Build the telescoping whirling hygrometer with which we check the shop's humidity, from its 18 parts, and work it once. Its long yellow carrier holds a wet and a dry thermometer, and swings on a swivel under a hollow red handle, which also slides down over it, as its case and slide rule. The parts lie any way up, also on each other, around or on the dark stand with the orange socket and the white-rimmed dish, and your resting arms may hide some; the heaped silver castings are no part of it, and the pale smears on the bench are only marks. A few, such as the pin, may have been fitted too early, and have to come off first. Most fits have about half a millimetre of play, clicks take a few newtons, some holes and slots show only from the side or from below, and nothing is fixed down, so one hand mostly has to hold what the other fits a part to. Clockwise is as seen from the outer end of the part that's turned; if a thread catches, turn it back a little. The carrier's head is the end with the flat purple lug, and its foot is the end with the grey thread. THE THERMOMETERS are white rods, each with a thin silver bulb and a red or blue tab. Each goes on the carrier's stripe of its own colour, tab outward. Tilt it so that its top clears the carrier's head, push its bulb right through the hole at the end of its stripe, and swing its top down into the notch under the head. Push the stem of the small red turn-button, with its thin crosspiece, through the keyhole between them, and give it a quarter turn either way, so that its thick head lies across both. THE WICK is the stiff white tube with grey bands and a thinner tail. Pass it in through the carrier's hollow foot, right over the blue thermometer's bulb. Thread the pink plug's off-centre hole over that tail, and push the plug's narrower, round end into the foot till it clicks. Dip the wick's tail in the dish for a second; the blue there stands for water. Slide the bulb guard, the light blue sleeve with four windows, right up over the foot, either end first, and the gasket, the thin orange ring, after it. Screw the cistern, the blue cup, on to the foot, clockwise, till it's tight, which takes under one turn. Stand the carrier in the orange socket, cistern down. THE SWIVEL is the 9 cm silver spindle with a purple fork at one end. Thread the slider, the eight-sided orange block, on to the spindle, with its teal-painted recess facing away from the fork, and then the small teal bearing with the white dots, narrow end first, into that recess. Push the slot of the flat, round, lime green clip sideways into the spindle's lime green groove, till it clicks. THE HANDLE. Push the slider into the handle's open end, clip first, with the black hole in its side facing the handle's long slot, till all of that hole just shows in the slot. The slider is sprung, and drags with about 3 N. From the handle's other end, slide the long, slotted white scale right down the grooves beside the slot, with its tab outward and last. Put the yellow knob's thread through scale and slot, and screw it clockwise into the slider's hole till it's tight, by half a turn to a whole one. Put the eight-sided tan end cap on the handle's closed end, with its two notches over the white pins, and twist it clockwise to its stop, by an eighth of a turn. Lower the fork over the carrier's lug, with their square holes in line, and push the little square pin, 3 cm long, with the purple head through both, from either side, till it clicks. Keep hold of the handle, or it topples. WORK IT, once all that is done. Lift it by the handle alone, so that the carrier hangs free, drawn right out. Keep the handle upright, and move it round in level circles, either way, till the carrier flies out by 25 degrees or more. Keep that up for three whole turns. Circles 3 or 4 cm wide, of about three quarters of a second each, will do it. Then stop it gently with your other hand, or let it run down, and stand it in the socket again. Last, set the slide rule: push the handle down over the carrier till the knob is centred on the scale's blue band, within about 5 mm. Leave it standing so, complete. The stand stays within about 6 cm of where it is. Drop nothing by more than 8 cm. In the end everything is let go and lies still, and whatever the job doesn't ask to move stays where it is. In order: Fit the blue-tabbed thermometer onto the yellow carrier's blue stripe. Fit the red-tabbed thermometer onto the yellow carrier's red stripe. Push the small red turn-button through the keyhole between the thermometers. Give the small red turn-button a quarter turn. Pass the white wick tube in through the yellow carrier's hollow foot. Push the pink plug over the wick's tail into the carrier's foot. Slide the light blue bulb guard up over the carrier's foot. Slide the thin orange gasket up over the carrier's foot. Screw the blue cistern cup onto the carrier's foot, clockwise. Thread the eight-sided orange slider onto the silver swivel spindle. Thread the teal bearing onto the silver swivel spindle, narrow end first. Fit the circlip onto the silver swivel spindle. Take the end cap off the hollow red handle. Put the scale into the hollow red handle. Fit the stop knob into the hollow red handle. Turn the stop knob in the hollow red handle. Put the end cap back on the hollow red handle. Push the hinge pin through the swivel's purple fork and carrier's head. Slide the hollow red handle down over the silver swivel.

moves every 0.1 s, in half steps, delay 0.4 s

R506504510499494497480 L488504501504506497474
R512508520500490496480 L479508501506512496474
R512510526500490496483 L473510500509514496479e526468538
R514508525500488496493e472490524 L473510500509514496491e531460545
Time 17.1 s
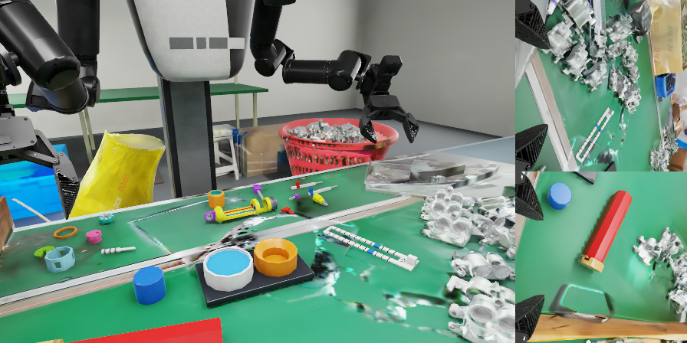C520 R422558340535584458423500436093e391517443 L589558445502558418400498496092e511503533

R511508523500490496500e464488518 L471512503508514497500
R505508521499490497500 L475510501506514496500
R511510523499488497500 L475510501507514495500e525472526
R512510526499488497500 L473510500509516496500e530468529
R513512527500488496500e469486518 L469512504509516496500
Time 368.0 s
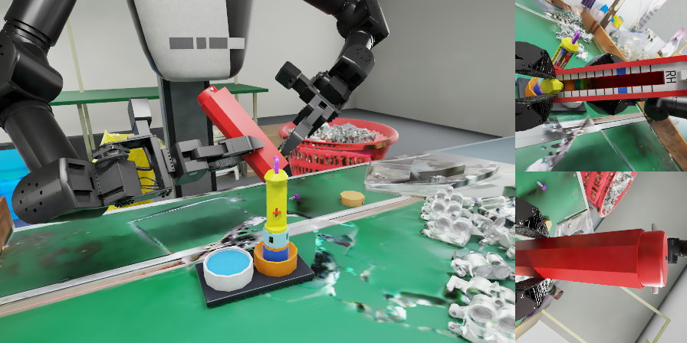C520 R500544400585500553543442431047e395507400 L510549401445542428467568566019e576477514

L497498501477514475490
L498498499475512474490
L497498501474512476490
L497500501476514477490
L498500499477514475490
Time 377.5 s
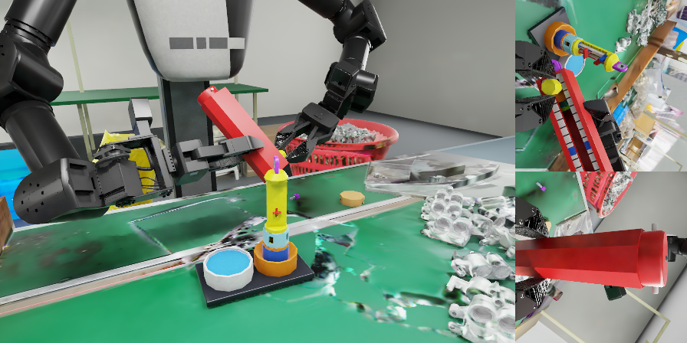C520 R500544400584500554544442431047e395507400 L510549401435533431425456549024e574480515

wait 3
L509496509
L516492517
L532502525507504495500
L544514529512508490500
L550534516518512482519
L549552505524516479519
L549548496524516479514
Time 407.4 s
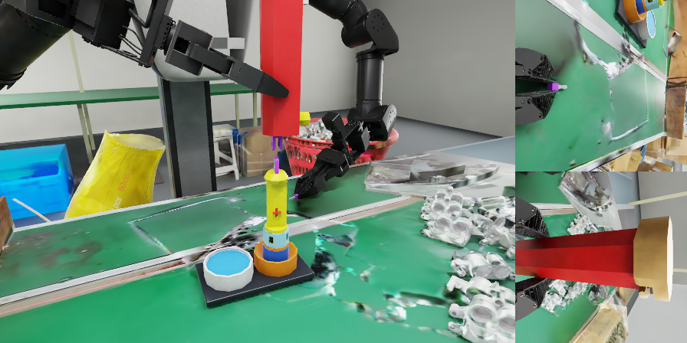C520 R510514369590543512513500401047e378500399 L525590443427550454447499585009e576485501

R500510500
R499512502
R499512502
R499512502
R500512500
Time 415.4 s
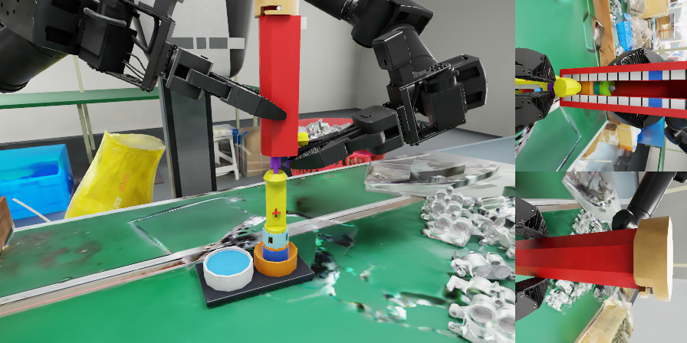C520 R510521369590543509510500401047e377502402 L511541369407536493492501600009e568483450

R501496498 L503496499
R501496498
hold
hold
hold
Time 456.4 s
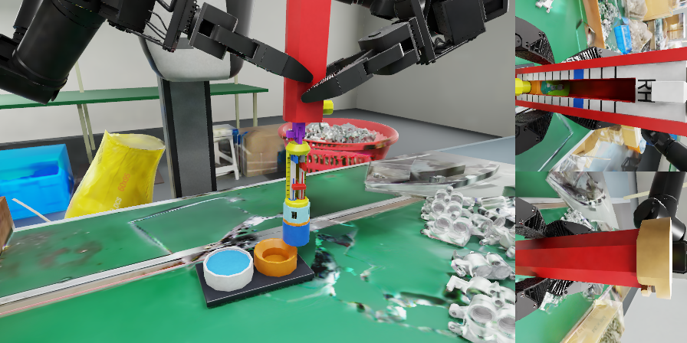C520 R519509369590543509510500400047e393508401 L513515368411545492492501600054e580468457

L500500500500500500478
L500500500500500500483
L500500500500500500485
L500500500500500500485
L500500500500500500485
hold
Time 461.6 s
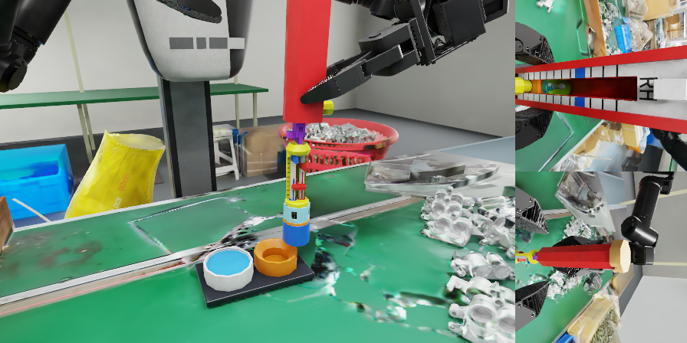C520 R489488366590542509510500401062e377501401 L514515368411545492492501600047e580468459

L543508535
L558506500
L530504459
L489502436
L448498469
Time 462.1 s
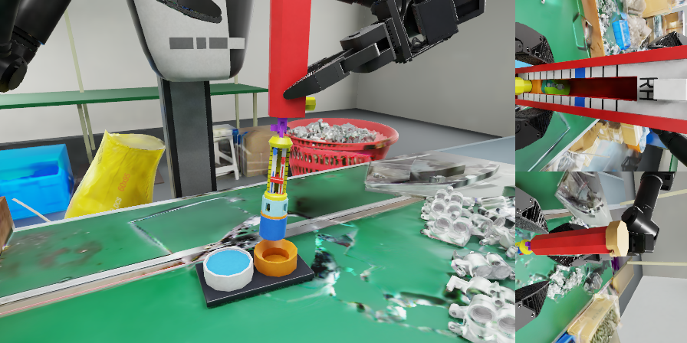C520 R489488366590542509510500401062e377501401 L510515377411545493493501600047e582468462

L436500508
L468502546
L507506566
L546508528
L556506490
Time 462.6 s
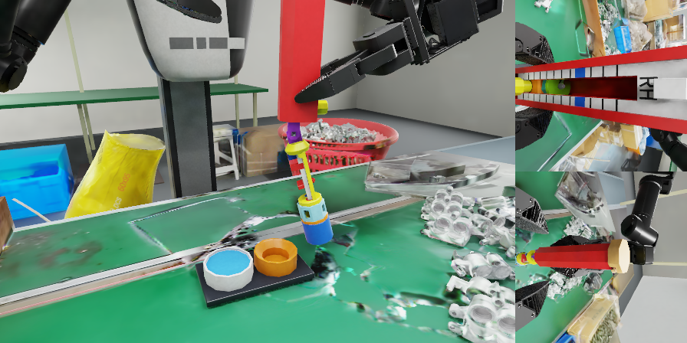C520 R489488366590542509510500401062e377501401 L508515369411545491491501600047e580468459

L523504454
L482500437
L446498477
L437500518
L475504550
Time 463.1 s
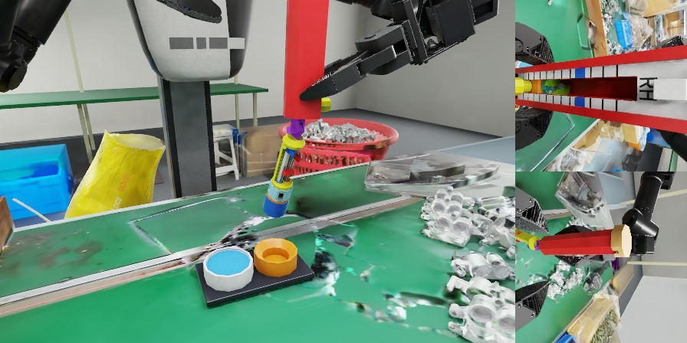C520 R489488366590542509510500401062e377501401 L516516372411545492491500600047e582468463

L515506564
L549508522
L554506482
L516502450
L474500440
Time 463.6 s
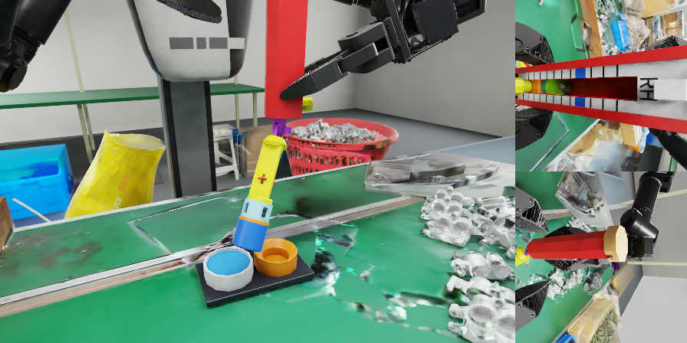C520 R489488366590542509510500401062e377501401 L509515375411545492492501600047e581469460

L449496477
L452498516
L486502540
L519508547
L537508512
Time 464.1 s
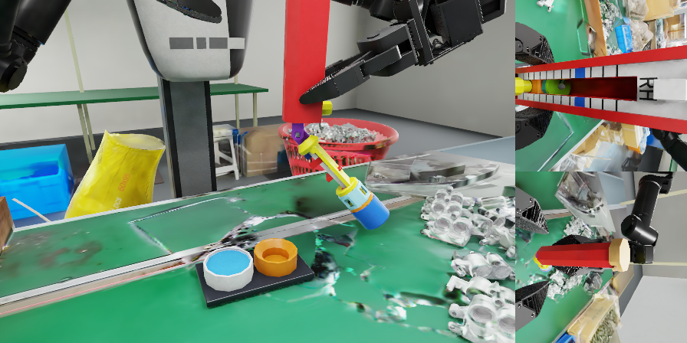C520 R489488366590542509510500401062e377501401 L511515368411545491491501600047e580469459

L537506476
L503500459
L468498461
L453498501
L462502535
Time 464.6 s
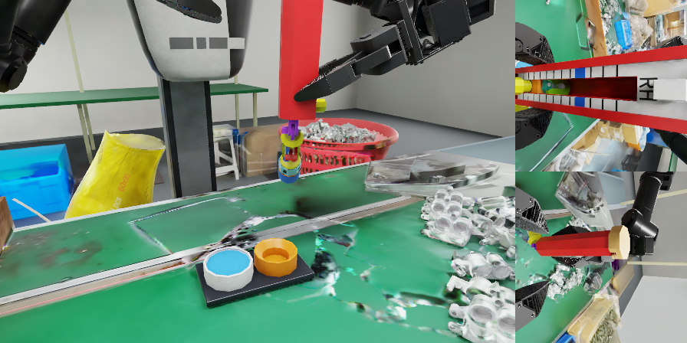C520 R489488366590542509510500401062e377501401 L514516373411545493492500600047e581469462

L503506542
L537508530
L537506489
L519504458
L479498467
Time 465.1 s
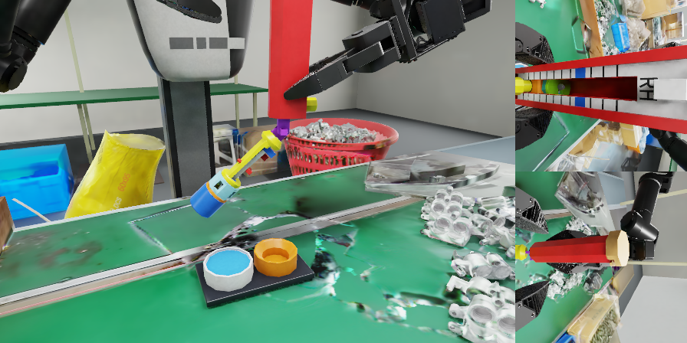C520 R489488366590542509510500401062e377501401 L508515373411544493493501600047e580469460

L451498486
L463502524
L489504548
L529508528
L544506497
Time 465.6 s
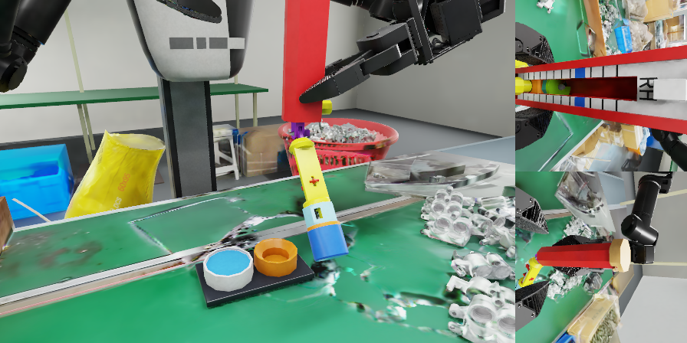C520 R489488366590542509510500401062e377501401 L512515368411545491491501600047e580469459

L518502469
L485500454
L458498486
L456502520
L489504539
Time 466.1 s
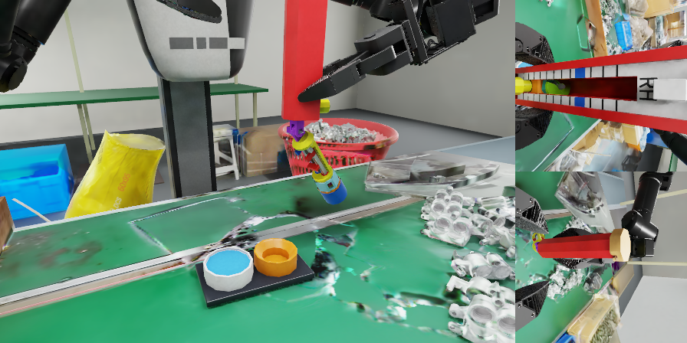C520 R489488366590542509510500401062e377501401 L515516371411545492491500600047e581469462

L524508541
L527506522
L515504492
L509500473
L511500470
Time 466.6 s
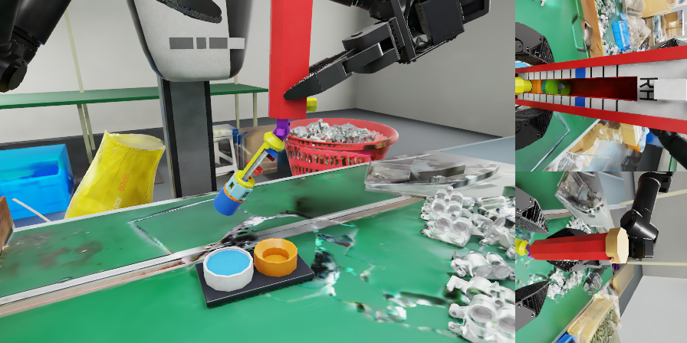C520 R489488366590542509510500401062e377501401 L511515374411545493492501600047e580470461

L504500484
L490502493
L482502495
L481502493
L483502494
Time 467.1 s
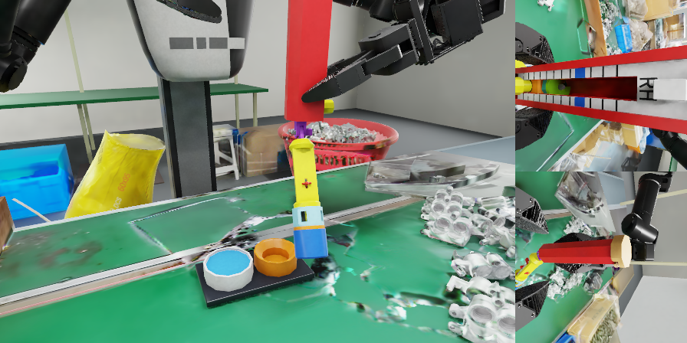C520 R489488366590542509510500401062e377501401 L514515370411545492491501600047e580470460

L484502496
L483502498
L481502497
L483502498
L488504501
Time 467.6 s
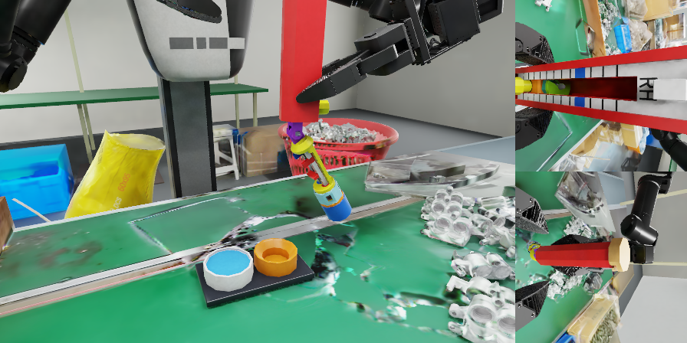C520 R489488366590542509510500401062e377501401 L512515369411545492491501600047e579470458

L495504502
L496504500
L496504500
L496502500
L495500502
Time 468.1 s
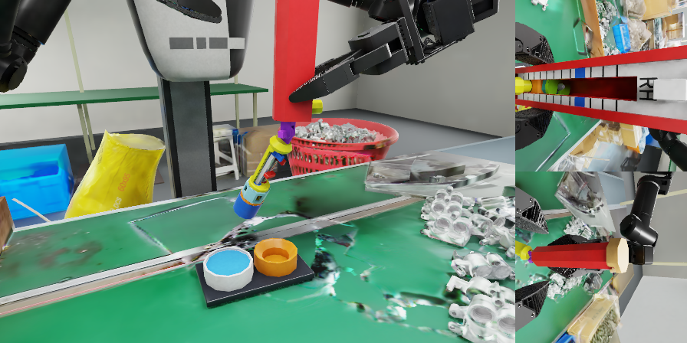C520 R489488366590542509510500401062e377501401 L510515368411544492492501600047e579470458

L496502503
hold
hold
hold
hold
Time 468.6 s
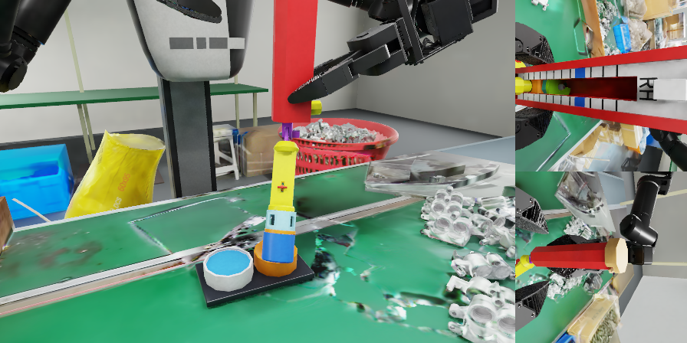C520 R489488366590542509510500401062e377501401 L509515368411545492492501600047e579470458

hold
hold
hold
hold
hold
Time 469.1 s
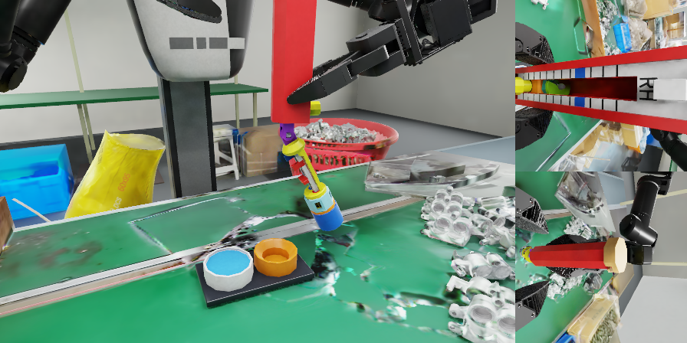C520 R489488366590542509510500401062e377501401 L509516368411545492492501600047e579470457

hold
hold
hold
hold
hold
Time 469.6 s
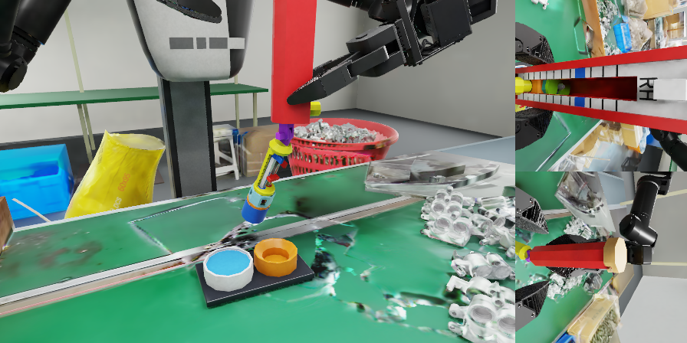C520 R489488366590542509510500401062e377501401 L509516368411545493492501600047e579470457

hold
hold
hold
hold
hold
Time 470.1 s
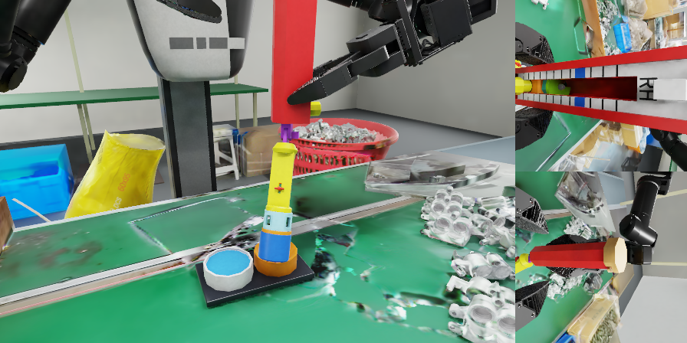C520 R489488366590542509510500401062e377501401 L509516368411545492492501600047e579470458

hold
hold
hold
hold
hold
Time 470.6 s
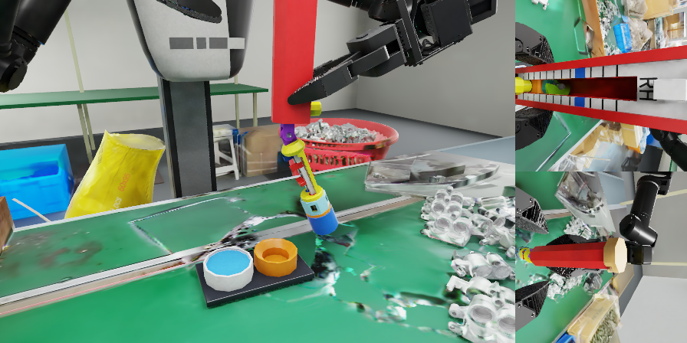C520 R489488366590542509510500401062e377501401 L509516368411545492492501600047e579470458

hold
hold
hold
hold
hold
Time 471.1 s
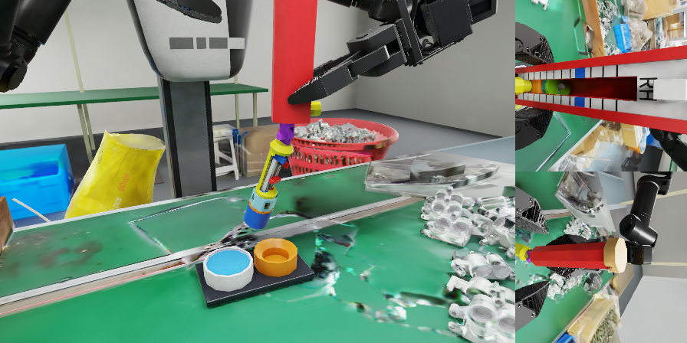C520 R489488366590542509510500401062e377501401 L509516368411545492492501600047e579470458

hold
hold
hold
hold
hold
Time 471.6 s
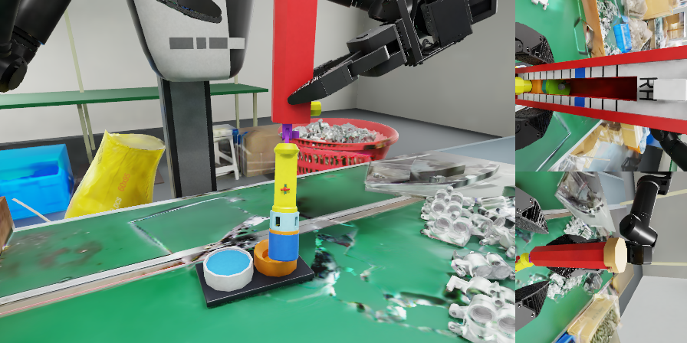C520 R489488366590542509510500401062e377501401 L509516368411545492492501600047e579470458

hold
hold
hold
hold
hold
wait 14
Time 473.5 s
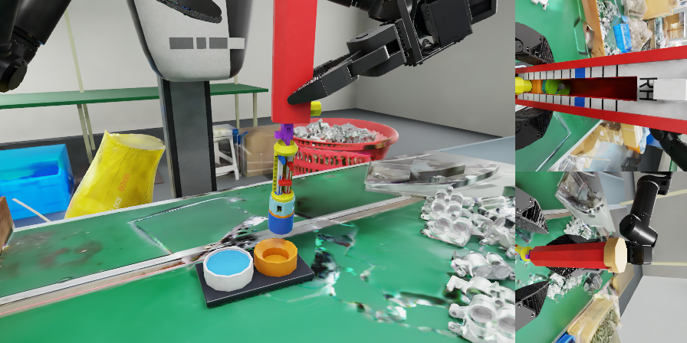C520 R489488366590542509510500401062e377501401 L509516368411545492492501600047e579470458

hold
hold
hold
hold
hold
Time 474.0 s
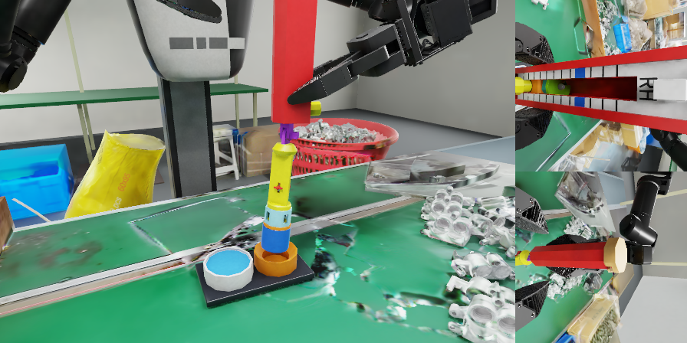C520 R489488366590542509510500401062e377501401 L509516368411545492492501600047e579470458

hold
hold
hold
hold
hold
